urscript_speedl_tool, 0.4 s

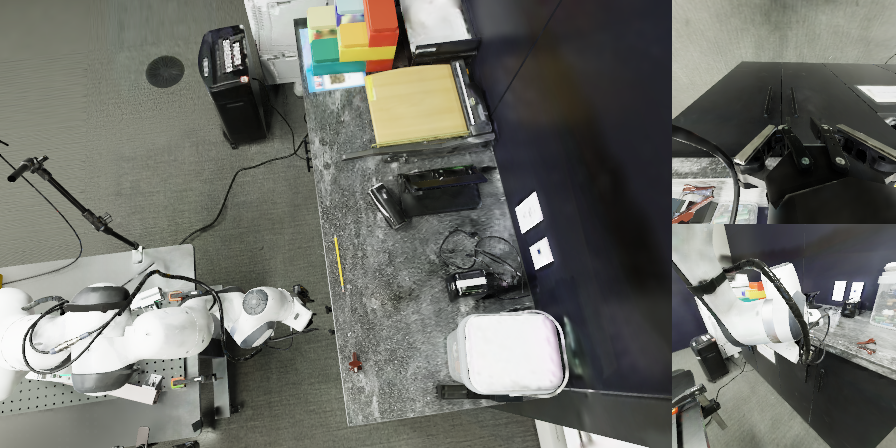R -83 1489 189, 37 93 7, -17 -1 99, 36. Camera 1427, 0 95 30, 100 0 0

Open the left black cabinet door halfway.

speedl(in_tool([-0.001, -0.001, -0.001, 0.00, 0.00, 0.01]), a=5)
rq_move(147)
